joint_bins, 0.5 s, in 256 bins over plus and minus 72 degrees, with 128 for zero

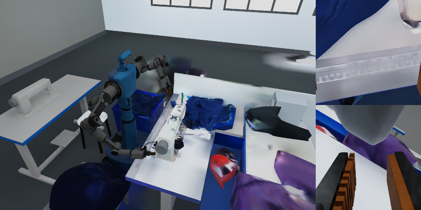R joints -56 11 -94 -97 59 142, 490 -517 113, 97 23 8, 16 -85 50, 14. L joints -23 55 -120 -85 79 -80, 379 174 212, 47 -18 -86, -17 -98 12, 48. Camera 870 -1473 1241, -28 78 -56, 94 34 0

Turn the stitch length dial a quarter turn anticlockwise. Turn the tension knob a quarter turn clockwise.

125 124 113 140 129 124 96 139 138 129 148 128 112 175
